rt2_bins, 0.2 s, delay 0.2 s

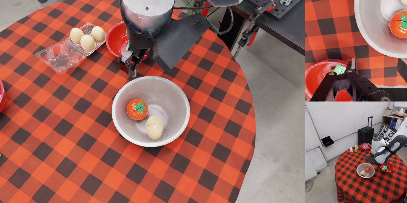R 567 -7 126, 1 -12 -99, 99 13 -1, 67. Camera 786 261 599, -32 -32 -89, -73 69 1

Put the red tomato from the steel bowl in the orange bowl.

0 141 139 117 124 131 143 62
